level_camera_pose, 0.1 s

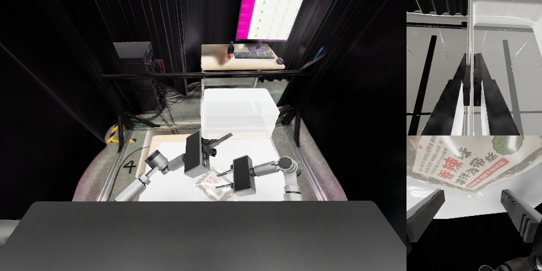R 71 668 240, -73 68 4, -13 -8 -99, 55. L 75 339 269, 75 -65 7, -3 8 100, 3. Base. Head 0 52. Camera 738, -1 79 62, 100 1 0
R518667310427568504487492401055 L519585317575435507497508600003 B500500500 E500500

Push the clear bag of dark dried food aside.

R516669311435575508485498401055 L519585317575435507497508600000
